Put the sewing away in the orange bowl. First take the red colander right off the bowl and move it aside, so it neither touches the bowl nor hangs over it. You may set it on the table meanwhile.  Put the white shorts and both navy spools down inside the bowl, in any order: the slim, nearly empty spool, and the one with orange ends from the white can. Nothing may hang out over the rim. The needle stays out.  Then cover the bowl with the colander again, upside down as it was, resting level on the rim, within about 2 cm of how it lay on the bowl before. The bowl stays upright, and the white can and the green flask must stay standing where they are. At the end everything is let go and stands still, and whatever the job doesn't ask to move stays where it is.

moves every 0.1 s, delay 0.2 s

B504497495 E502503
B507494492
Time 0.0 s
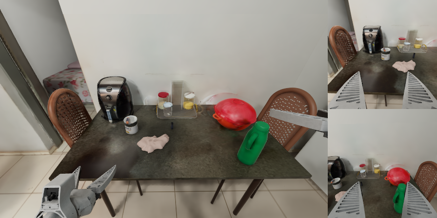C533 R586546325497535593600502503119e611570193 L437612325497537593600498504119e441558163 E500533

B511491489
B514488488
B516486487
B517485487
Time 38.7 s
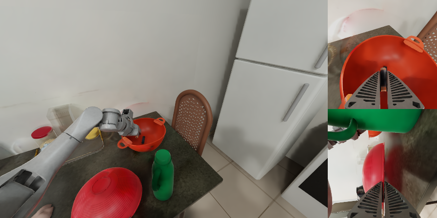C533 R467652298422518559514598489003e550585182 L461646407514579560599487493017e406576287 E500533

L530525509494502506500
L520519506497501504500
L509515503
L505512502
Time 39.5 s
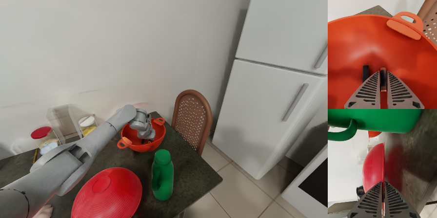C533 R467652298422518559514598489003e550585182 L476663412508587549599496491017e425572304 E500533

L500499501500500500517
L500499501500500500517
L501499501500500500511
hold
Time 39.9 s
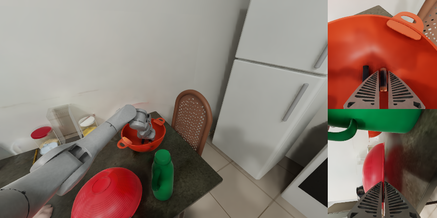C533 R467652298422518559514598489003e550585182 L476663412508587549599496491026e425571304 E500533

hold
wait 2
L499495496
L499489493
L493479487502501497500
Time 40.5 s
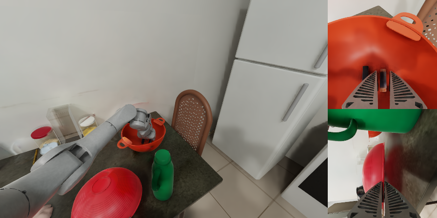C533 R467652298422518559514598489003e550585182 L476662413508586550600497491032e425572303 E500533

L487472484503502495500
L471468480507503493500
L462464479511504490500
L453465472511505491500e433491438
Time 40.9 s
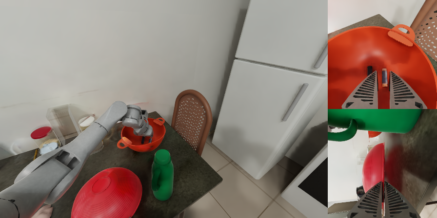C533 R467652298422518559514598489003e550585182 L473651409513583554599492489032e416574296 E500533

L452466468510504493500e438480436
L447470465509504495500
L449478459508504496500
L448491453505504498500
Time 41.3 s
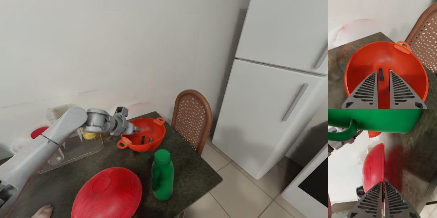C533 R467652298422518559514598489003e550585182 L456632401528570566596481480032e393570273 E500533

L448502449502504499500
L450512446500504501500e486475437
L453521442498504501500e494488439
L456525439496504500500
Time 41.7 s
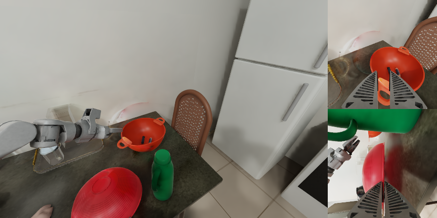C533 R467652298422518559514598489003e550585182 L434621387534560572594480473032e380557246 E500533

L456524440496503501500
L456522442497503501500
L458519443497504501500
L457518443496504502516
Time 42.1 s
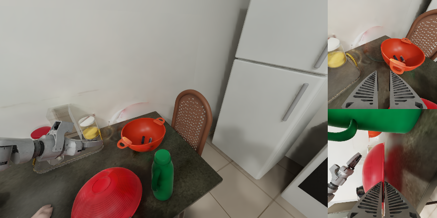C533 R467652298422518559514598489003e550585182 L417624369536561570593482468032e379553227 E500533

L458516443497503503516
L459516442497504504522
L460516442496504504515
L462516441496505505524
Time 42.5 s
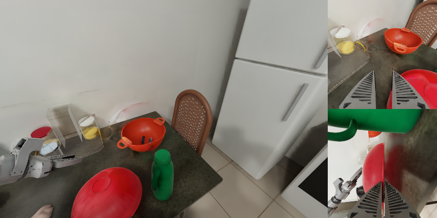C533 R467652298422518559514598489003e550585182 L398629345538565566591485462049e381548209 E500533

L464516440496505506518
L466517440496505506525
L468517440495506506518
L469516439495506507525
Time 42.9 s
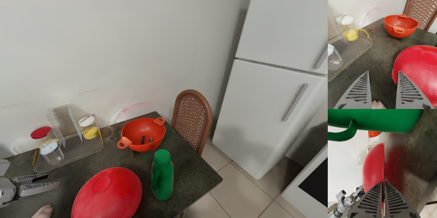C533 R467652298422518559514598489003e550585182 L383635322537571559589490455078e384543198 E500533

L469516440495506507518
L474514448496505506520
L478512457497504505512
L488511474498503504509
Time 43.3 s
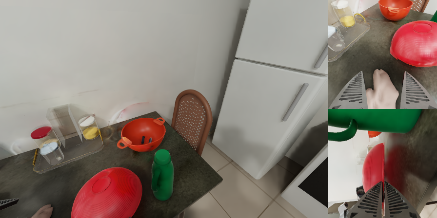C533 R467652298422518559514598489003e550585182 L371642298535578551585495448108e387538192 E500533

L495512488498502502500e496491504
L499508496e496492506
L500502499
L502499501
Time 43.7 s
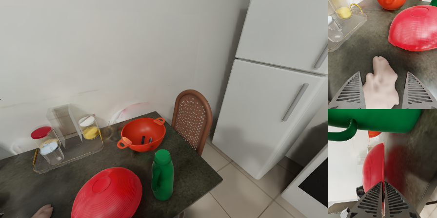C533 R467652298422518559514598489003e550585182 L366647289533582547584498445119e387536191 E500533

L502499501
L502499502
hold
hold
